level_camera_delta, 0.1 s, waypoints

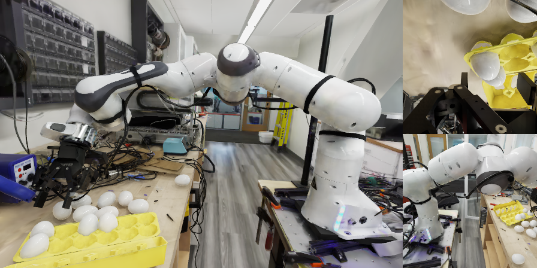R -351 295 443, 1 74 -67, 100 -2 0, 63. Camera 383, 1 21 98, 100 -5 0

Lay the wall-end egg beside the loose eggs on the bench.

R497500497501501501501
